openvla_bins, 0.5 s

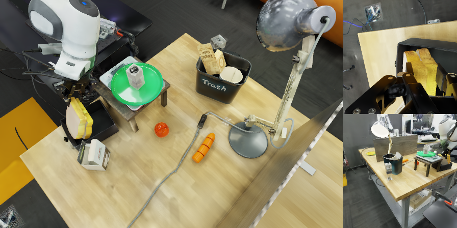R -338 -45 763, -38 64 67, 73 -24 64, 35. Camera 805, 0 -46 -89

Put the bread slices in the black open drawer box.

124 134 138 137 141 121 158
